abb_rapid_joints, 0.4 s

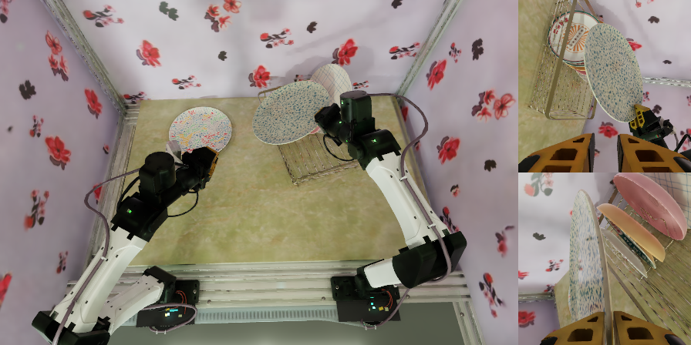R joints 17 85 87 -37 -1 59, 417 -170 315, 78 27 -57, -30 -63 -71, 4. L joints -29 56 60 -24 9 -84, 285 123 333, 75 -56 -34, 25 -24 94, 16. Camera -109 6 982, 47 0 -88, -2 -100 -2
T_ROB_R: MoveAbsJ [17.4,84.7,87.4,-36.7,-1.2,58.7], vmax, fine, tool0;
T_ROB_R: g_MoveTo 3.8;
T_ROB_L: MoveAbsJ [-29.0,56.0,60.4,-24.3,8.7,-84.4], vmax, fine, tool0;
T_ROB_L: g_MoveTo 15.5;

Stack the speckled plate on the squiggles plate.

T_ROB_R: MoveAbsJ [29.2,74.6,72.4,-20.7,10.2,75.4], vmax, fine, tool0;
T_ROB_R: g_MoveTo 0.0;
T_ROB_L: MoveAbsJ [-29.1,55.9,60.8,-25.8,9.1,-84.6], vmax, fine, tool0;
T_ROB_L: g_MoveTo 15.6;
